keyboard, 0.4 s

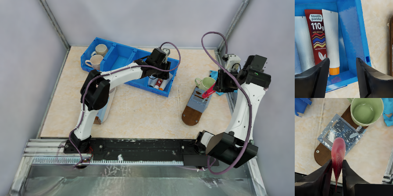R 342 623 416, -18 77 62, 98 10 16, 17. L 116 744 578, 54 65 53, 82 -28 -49, 44. Camera 874, 2 87 49, 100 -2 0

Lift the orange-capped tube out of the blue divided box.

R> a1 f20 w1 k3 x17 L> d9 f56 w2 k3 e1 j3
